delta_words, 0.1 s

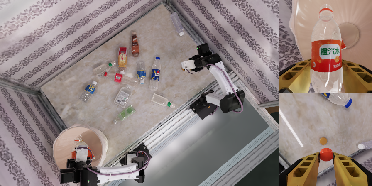R 333 1232 382, -28 94 17, -25 -24 94, 29. L -323 1058 -187, -46 87 18, 89 46 1, 54. Camera 1368, 0 99 16, 100 0 0

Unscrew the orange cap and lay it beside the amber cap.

R right 29 down 24 away 2 tipnear 1 cw 2 tipright 7 close 29 L left 21 down 42 near 1 tipnear 5 ccw 1 tipright 4 close 41
